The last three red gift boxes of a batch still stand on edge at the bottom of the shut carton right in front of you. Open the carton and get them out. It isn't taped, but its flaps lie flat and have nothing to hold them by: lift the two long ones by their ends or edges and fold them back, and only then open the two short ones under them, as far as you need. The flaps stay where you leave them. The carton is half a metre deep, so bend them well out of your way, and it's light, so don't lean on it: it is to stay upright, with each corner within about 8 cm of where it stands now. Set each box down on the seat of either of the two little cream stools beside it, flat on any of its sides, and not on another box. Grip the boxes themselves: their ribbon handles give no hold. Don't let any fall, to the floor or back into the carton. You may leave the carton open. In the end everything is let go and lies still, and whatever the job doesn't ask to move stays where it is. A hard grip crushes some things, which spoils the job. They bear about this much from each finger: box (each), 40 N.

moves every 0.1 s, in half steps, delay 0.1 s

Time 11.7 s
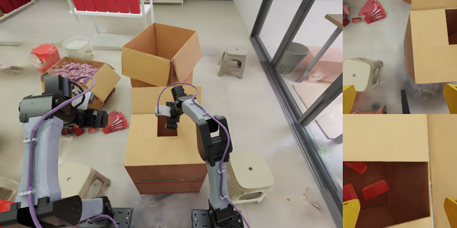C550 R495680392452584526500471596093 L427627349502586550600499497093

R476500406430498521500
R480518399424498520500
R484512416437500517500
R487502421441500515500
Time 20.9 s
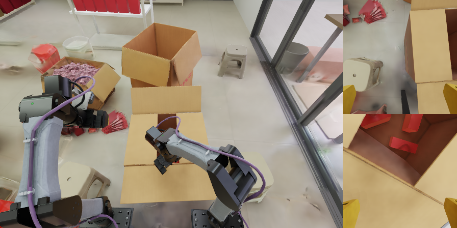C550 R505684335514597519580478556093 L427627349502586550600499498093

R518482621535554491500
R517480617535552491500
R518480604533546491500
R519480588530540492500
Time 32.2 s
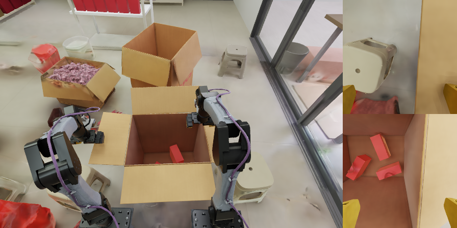C550 R539679380501598518600498504093 L398689362494597523600504506093

R420498517501496504500 L505588495488506481500
R428504512501496504500 L516586493491506477500
R436512510 L528586496495506476500
R433518516503496505500 L534598495494506472500
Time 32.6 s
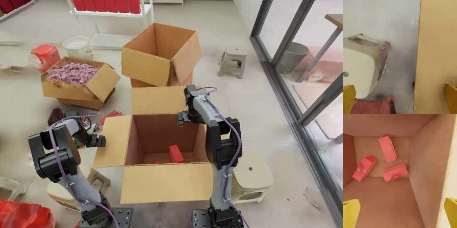C550 R528680382501598518600498506093 L398701362502598518600497506093

R440516513503496505500 L531586491495504476500
R437532515505490505500 L537570492497506479500
R436546520509484506500 L539556492500506482500
R444542522509484506500 L537544492500506484500
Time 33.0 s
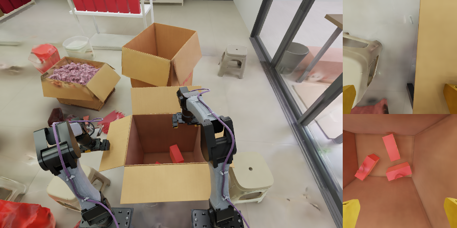C550 R521684382501599516600498509093 L402711362510598517599489505093

R450558520511482507500 L523508489497508497500
R462572516511478507500 L509468486496510509500
R466584513511474507500 L500436484496512520500
R467566517511476507500 L499436487496512520500
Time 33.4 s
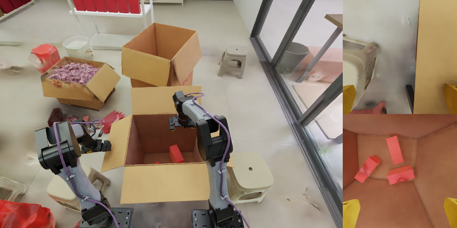C550 R518694383500599517599498513093 L402711362509598518600491503093

R467568519512474509500 L491424475496510516500
R467572519514472509500 L484426462493508511500
R468588513514468509500 L478416454494506509500
R469576511510472508500 L480424463494506507500
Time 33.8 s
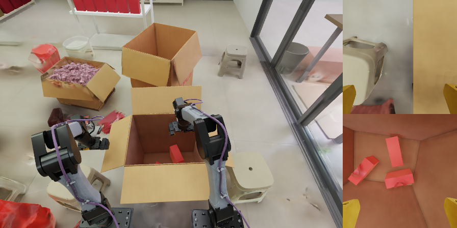C550 R518705383499598519598497521093 L401701360503598519600497500093

R468576515512472511500 L474422459495504505500
R467572519513474513500 L476424452495506503500
R467584517513472513500 L475418439494504501500
R470572514510476512500 L481428449496504501500
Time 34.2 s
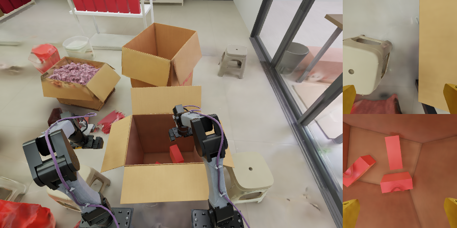C550 R518717384499598521596495528093 L396691355500598520600499501093

R468574513510480512500 L482424451496506499500
R468574515509484514500 L485424447496508499500
R470584516509486514500 L481416440497506497500
R472572508507488514500 L489426450498506498500
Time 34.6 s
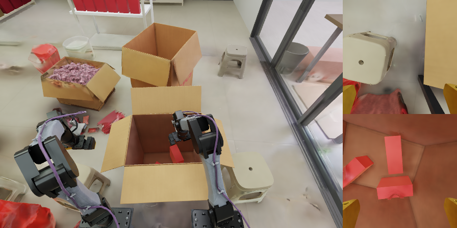C550 R517729385498598522595495531093 L390681350498598520600501501093

R472574506507488514500 L504448466497508495500
R471574512507488514500 L517474477495510493500
R472586516507488514500 L520486484495508493500
R472570514507488514500 L517486487497506493500
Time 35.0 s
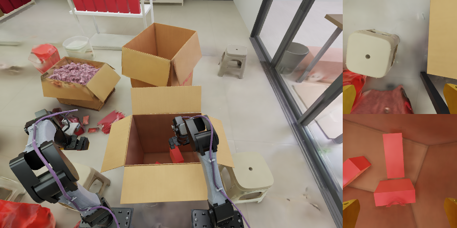C550 R517742384498598520595495532093 L389676347498598520600502500093

R470564522509488514500 L514486491499506494500
R468558532513488515500 L514486493499506494500
R467566538515488516500 L512486494501504496500
R470558526511490515500 L507488497
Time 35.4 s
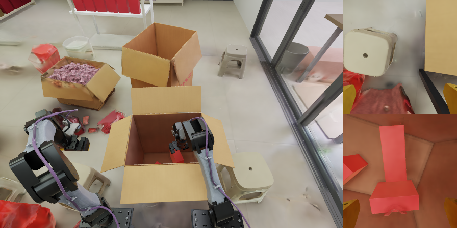C550 R517754385498598521595495532093 L390675346500598519600500498093

R473554519509490514500 L505492497
R472542522509490514500 L502494498
R471536528511490515500
R472532524509490514500
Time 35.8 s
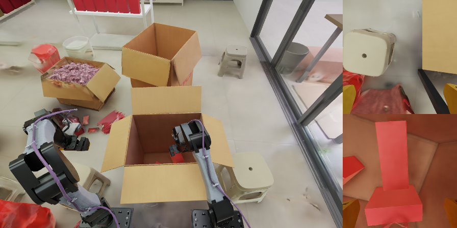C550 R517763385498598521595495532093 L391674345501598519600499498093

R473526519507490514500
R476522515507490514500
R476520515507490514500
R476518515507490514500
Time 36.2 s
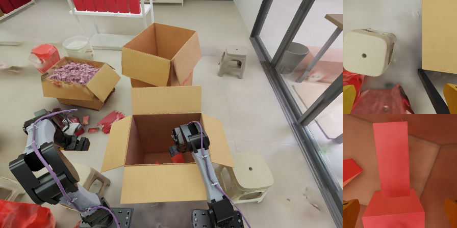C550 R517767386498598521595495532093 L391674345501598519600499498093

R476518515507490514500
R475518513507490514500
R475514513507490514500
R475508513507490514500
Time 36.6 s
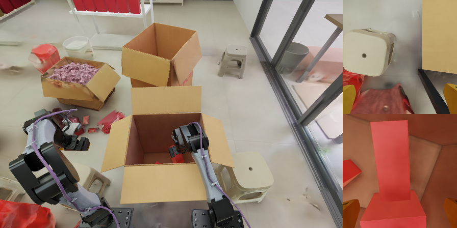C550 R517770386498598521595495532093 L391674345501598519600499498093

R475504511507490514500
R475500513507490514500
R475502513505490513500
R475502511506490512500
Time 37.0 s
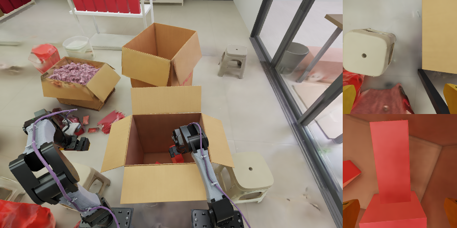C550 R516770387497597522594496533093 L391674345501598519600499498093

R480502508506490512500
R485500505505492507500
R492502500501496504500
R497504495
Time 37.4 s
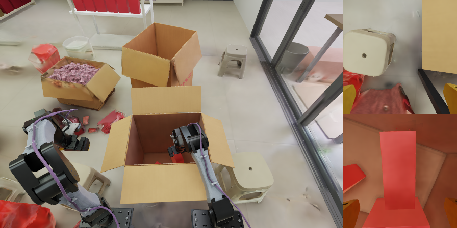C550 R514770389491596525593499536093 L391674345501598519600499498093

R502504492
R502504492
R503502495
R503502495
R503502495
R503502495
R503502495
R503502495
R503502497
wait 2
R500530500
R499558504
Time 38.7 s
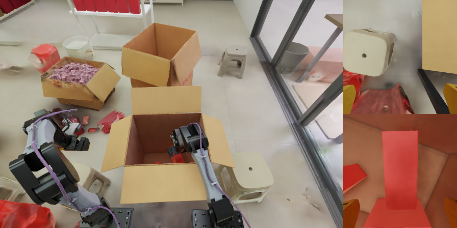C550 R514771388491597524593500536093 L391674345501598519600499498093

R498580508
R497576512
R495546521506498501500
R491526531510498502500
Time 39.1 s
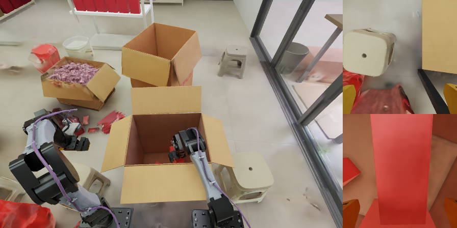C550 R515786383492598519593500536093 L391674345501598519600499498093

R489516539512500503500
R490516537512500503500
R491516529510500502500
R495514523508500502500
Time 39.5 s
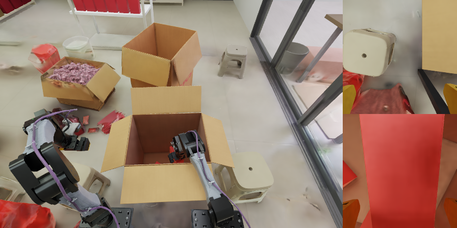C550 R515790385492598521593500536093 L391674345501598519600499498093

R494510525508500502500
R491508529508500502500
R491506529508500502500
R494506525508500502500
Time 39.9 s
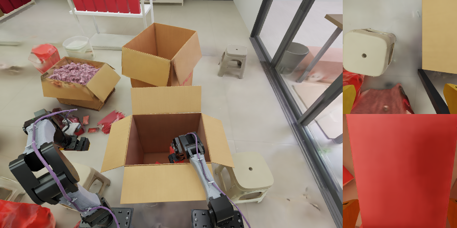C550 R514794386492597521593500536093 L391674345501598519600499498093

R495504521506500501500
R496500520506500501495
R495496523506500501495
R495492523506500501491
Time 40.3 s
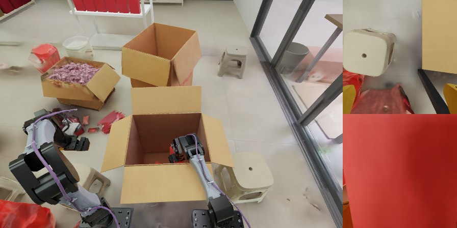C550 R515795385492597521593500536089 L391674345501598519600499498093

R495490523508500502491
R495490521506500501491
R496492520506500501491
R496492520506500501491
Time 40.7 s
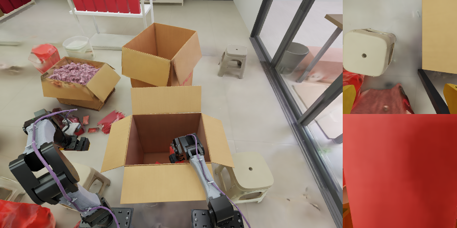C550 R514795386491597522593500536076 L391674345501598519600499498093

R496492516504500501491
R498496510504500501491
R499498506502500500491
R499498504502498500491
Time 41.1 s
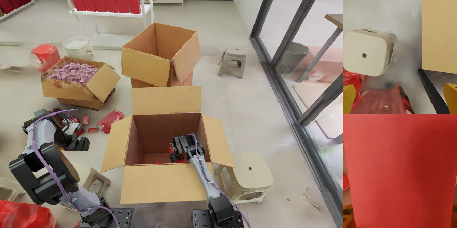C550 R514795388491597523593500536062 L391674345501598519600499498093

R499498504502500500491
R500498502500500500491
R500498502500500500491
R500498502500500500495
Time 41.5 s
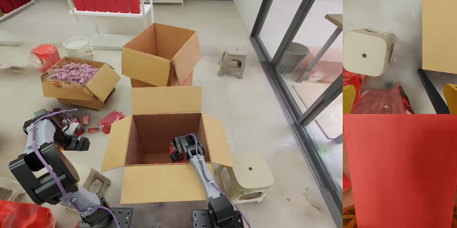C550 R514795388491597523593500537057 L391674345501598519600499498093

R500498502500500500495
R500498502500500500495
R500498502500500500505
hold
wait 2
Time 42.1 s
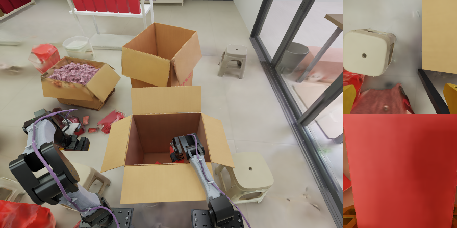C550 R514794388491597524593500537057 L391674345501598519600499498093

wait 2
R500482492
R499464485
R500438482
R497410487
R490384510
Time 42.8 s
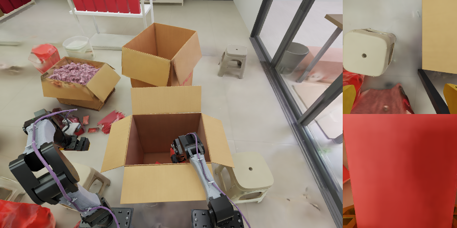C550 R516793380493598518593500537057 L391674345501598519600499498093

R482364535512500503500
R480374545516500504500
R483376539514500503500
R487384522508500502500
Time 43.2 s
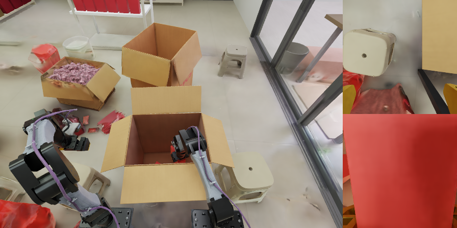C550 R515778383491597522593500537057 L391674345501598519600499498093

R492396510
R490390506
R491384502
R493380496
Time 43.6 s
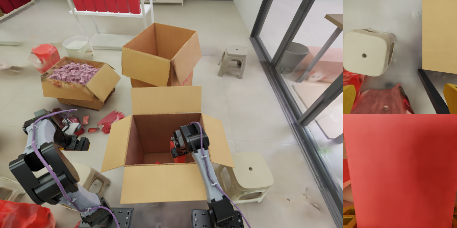C550 R515766384491597523593500537057 L391674345501598519600499498093

R491376494
R492376492
R491378486
R491402484
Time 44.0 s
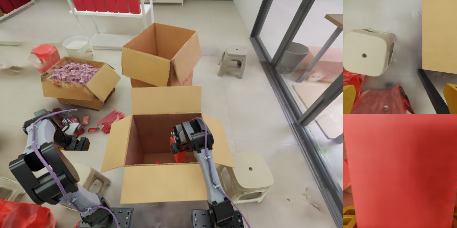C550 R515751384491597524593500537057 L391674345501598519600499498093

R491402484
R492400480
R491388477
R489400483
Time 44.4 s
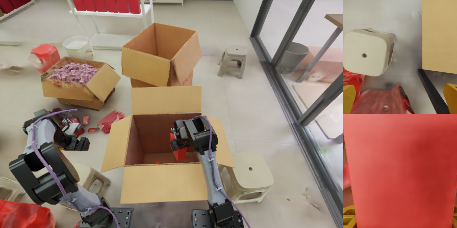C550 R515739383491597523593500537057 L391674345501598519600499498093

R490396488
R493398484
R494390480
R493400486
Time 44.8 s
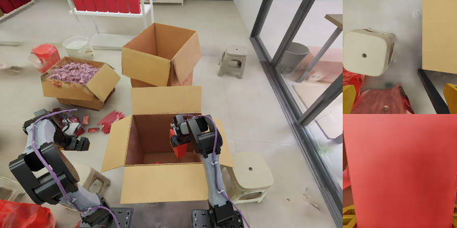C550 R515728383491597523593500537057 L391674345501598519600499498093

R490392492
R489386495
R489374495
R488386497
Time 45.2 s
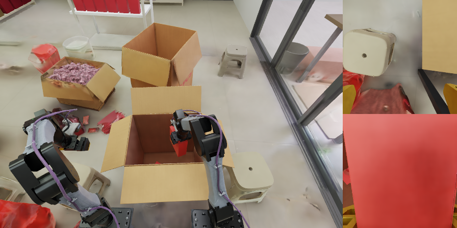C550 R515717382491597522593500537057 L391674345501598519600499498093

R489384495
R492384490
R492376488502502500500
R492390488
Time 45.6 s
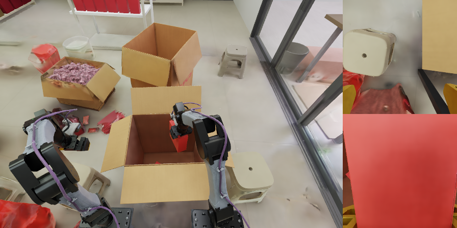C550 R515704383491597522593500537057 L391674345501598519600499498093

R492384488505502503500
R493384484505502503500
R493374484505502503500
R493388486507502504500
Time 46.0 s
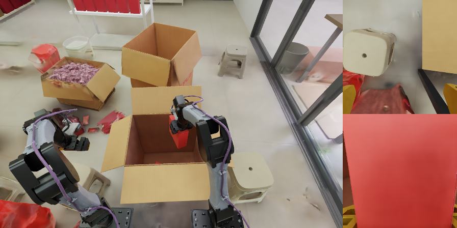C550 R514693384491597523593500537057 L391674345501598519600499498093

R493384486507504504500
R494382482506504501500
R494374482505504503500
R494388480505504503500
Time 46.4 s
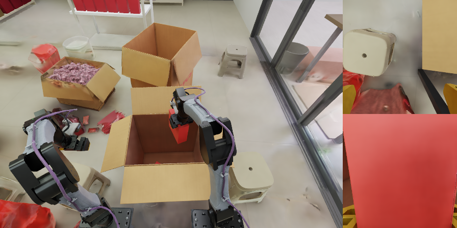C550 R514680385490596526593500537057 L391674345501598519600499498093

R501392476505504503500 L529502507498502500500
R507394471505504503500 L559504511498506500500
R510388472505506503500 L585506515496508499500
R510398474507506504500 L578510507496506499500
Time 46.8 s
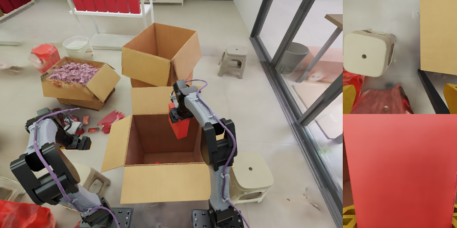C550 R514670385490596526593500537057 L396673348500598520600501494093

R525408471505506503500 L576518501492502498500
R541420464503506503500 L576522499490500498500
R557422464503508503500 L589524504490502498500
R548428470506506501500 L576522501492502498500
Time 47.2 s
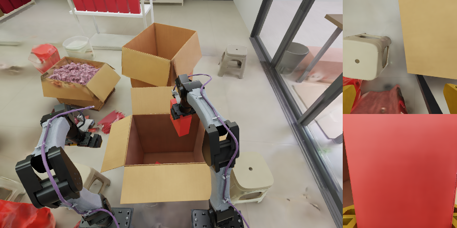C550 R519663383491596527594500533057 L409673350501598519599501489093

R553434467506502501500 L572520498492500498500
R560444462506500501500 L574520500494498499500
R575452459503500503500 L589520504492502500500
R565462459 L572520500494500501500
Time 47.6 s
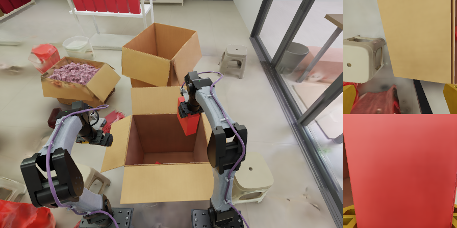C550 R529658382493596528595499530057 L421673352502598517599501485093

R561470456502500502500 L567520501494500501500
R560476454 L569522501492498500500
R566478451499498504500 L583524504491500502500
R554472459 L569524503492500500500
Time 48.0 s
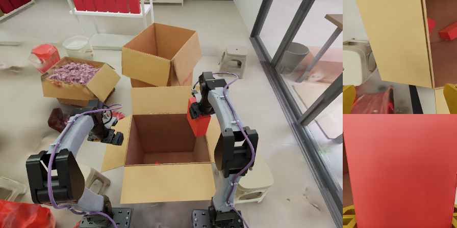C550 R542658378494596527596499527057 L433673353502599516598501481093

R556472459 L566524509491500502500
R555474455501496504500 L567524513491500502500
R562476450 L582524518491502504500
R551476456501498504500 L570520516493502503500
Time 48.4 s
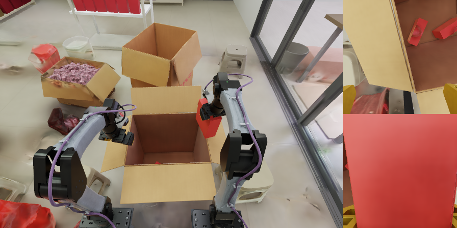C550 R554657376494596526597499525057 L445675355503599514597501477093

R551480456500496502500 L564522514493500503500
R549484456499496504500 L565524513491498504500
R558486452499496504500 L578526516491502504500
R545486455 L565526511491502504500
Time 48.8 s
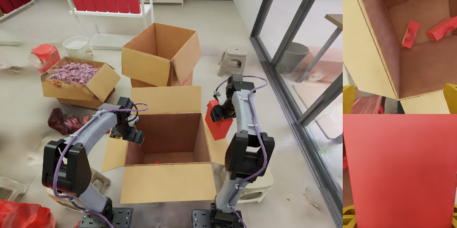C550 R566657372495597525597499523057 L456675358503599514597501474093

R545488457 L554536508491502504500
R542492458501494504500 L547544509491500504500
R551496456501496504500 L557554511490504506500
R537494461 L548546507493504505500
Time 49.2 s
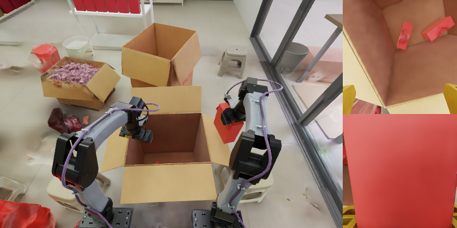C550 R578659369496597524598499521057 L464679358503599510596500472093

R537502465 L539554509495506505500
R538508470503496505500 L532562511495510505500
R550514470505496505500 L536578512492514506500
R540510478505498503500 L529570507490514506500
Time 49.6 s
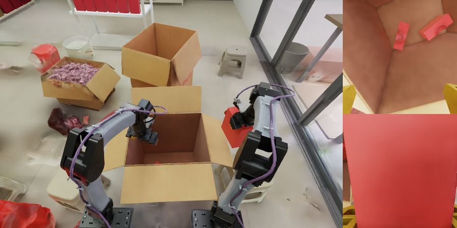C550 R587661363496597522598500519057 L470685360502600509595501468093

R541520483507498504500 L522578503491516504500
R540530486507496504500 L514586501493520505500
R550542487505496505500 L515604499491524504500
R543534491505498505500 L509600488488522506500
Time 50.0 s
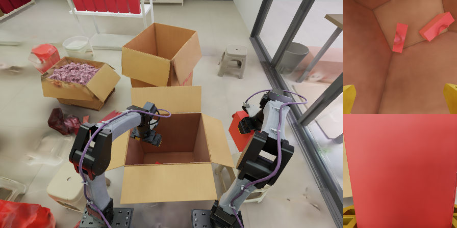C550 R597665360497597523599499517057 L472692362502600508593501463093

R543542493505496505500 L506608481486522507500
R541548493505496505500 L506610481487524505500
R550554489505496505500 L504622480487526505500
R541546491503498505500 L503610476485524505500
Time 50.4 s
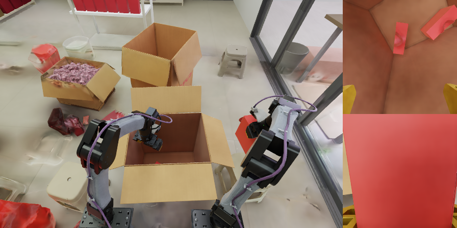C550 R607671357497597524599499516057 L473704363501600506590501456093

R541548493503498505500 L501608478487520505500
R543548493505498505500 L500610480489518504500
R551554491505498505500 L497622477489516504500
R541546491505498505500 L496608472489514504500
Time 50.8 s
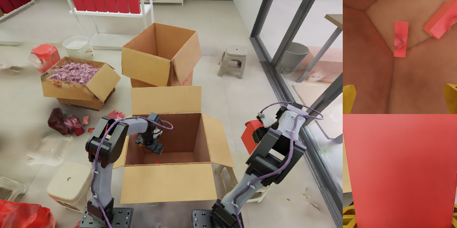C550 R616678355497597523599499514057 L473716364500600504587502450093

R543544491505498505500 L492608470489512504500
R544540496507498504500 L494608474491510502500
R552546495507498504500 L492622474491508502500
R548534498508498502500 L489608469489506502500
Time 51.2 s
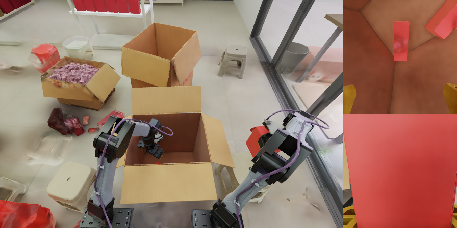C550 R624687351496597522599501512057 L473728364500600504585502448093

R549532501508498502500 L487608466489506504500
R546532504510498500500 L489608469491506502500
R552540504510498500500 L486620470491506502500
R541534501508500502500 L487604468491506502500
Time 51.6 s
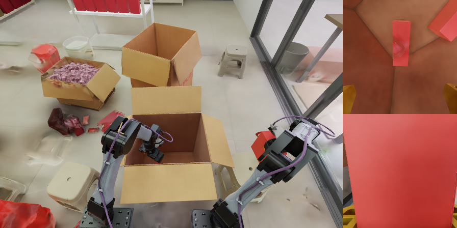C550 R633694349497597523599501511057 L473741363500600503585502447093

R530540505508498502500 L486602470491504502500
R521544509508498502500 L486602478494504501500
R518552510508496502500 L486614478494504501500
R512546509507498504500 L486598478494504501500
